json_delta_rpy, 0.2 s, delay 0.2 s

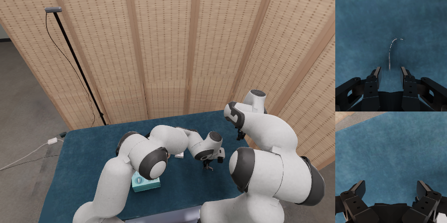R 455 -453 253, 0 0 -100, -97 24 0, 85. L 361 -262 44, 0 2 -100, -98 18 1, 32. Camera -123 10 1106, 68 -4 -73, -6 -100 -1

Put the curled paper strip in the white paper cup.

{"left": {"position": {"x": -0.1, "y": 0.4, "z": 0.4}}}
